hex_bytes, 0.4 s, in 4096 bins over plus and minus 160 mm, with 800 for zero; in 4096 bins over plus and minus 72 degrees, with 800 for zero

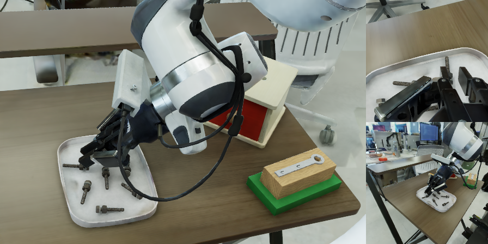R -70 655 682, -71 70 -3, -3 1 100, 22. Camera 690, 9 63 77, 99 -15 0

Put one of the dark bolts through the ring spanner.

7FF7F9801800800800BFC
